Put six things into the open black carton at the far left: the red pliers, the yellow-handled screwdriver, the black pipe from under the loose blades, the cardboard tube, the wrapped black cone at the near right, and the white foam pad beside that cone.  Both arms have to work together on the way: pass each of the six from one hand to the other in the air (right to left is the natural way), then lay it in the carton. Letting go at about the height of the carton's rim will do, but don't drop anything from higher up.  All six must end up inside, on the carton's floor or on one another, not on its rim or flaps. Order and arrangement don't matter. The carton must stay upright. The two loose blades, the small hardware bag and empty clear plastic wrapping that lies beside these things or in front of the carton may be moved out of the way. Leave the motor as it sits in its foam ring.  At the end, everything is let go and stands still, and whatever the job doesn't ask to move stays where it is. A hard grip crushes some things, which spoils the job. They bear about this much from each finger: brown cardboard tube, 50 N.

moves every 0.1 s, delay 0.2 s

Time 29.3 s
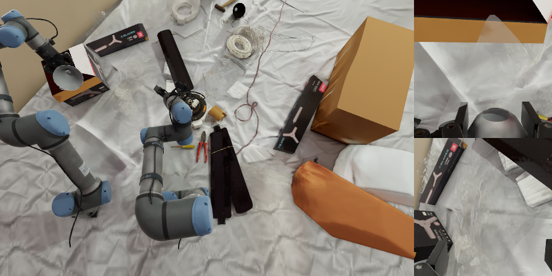C573 R449752392462564567568568474087 L324749415535587466582490557051

R508506503496504502500 L485500510504501503490
R507506504496504502500 L486501510504501503490
R508506504496505502500 L486501510504501503490
R505504503497503501500 L490501507503500503490
R506504502497503501500 L489500507503501502490
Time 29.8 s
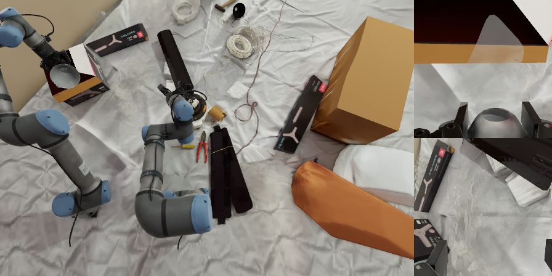C573 R452754393465567566564568465087 L318750420529591471583491555051

R506505503497503501500 L488500508503501503490
R507506503496505501500 L485500510504501503490
R508506503496505501500 L485501510504500504490
R508506503496505502500 L485501510505501503490
R508506503496505502500 L486501511504501503490
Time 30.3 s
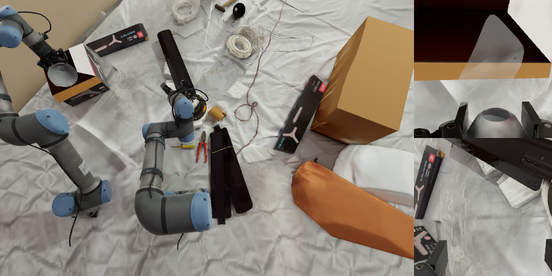C573 R455756395468570564561567458087 L313751424525594476584492554051

R508506503496505502500 L486500510504501503490
R505504502497503501500 L490499507503500503490
R506504502497503501500 L489501506503501503490
R506504502497504501500 L488499507504501503490
R509506502497505502500 L485498510504501503490
